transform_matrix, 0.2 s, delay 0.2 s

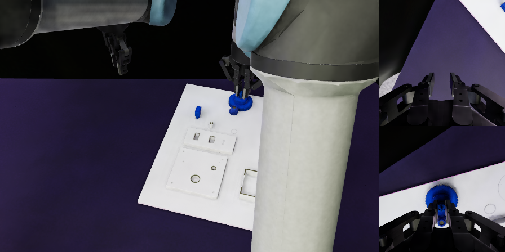R 605 -140 53, 0 0 -100, -52 -85 0, 12. L 620 158 128, 0 0 -100, -87 -49 0, 26. Camera -115 -3 713, 67 0 -74, -1 -100 0
right matrix: 0.852 -0.523 0.002 0.605 -0.523 -0.852 -0.002 -0.140 0.003 0.000 -1.000 0.053; gripper: 0.012
left matrix: 0.488 -0.873 0.001 0.620 -0.873 -0.488 0.001 0.158 -0.001 -0.001 -1.000 0.128; gripper: 0.026

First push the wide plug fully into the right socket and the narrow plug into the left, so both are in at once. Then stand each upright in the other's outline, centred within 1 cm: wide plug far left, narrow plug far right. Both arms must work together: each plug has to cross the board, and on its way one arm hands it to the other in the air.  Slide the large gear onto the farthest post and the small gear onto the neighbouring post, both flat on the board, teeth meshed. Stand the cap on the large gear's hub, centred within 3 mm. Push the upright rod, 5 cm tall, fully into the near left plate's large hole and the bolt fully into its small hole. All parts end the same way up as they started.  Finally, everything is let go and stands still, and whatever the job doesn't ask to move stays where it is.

right matrix: 0.852 -0.523 0.003 0.605 -0.523 -0.852 -0.002 -0.140 0.003 0.000 -1.000 0.053; gripper: 0.027
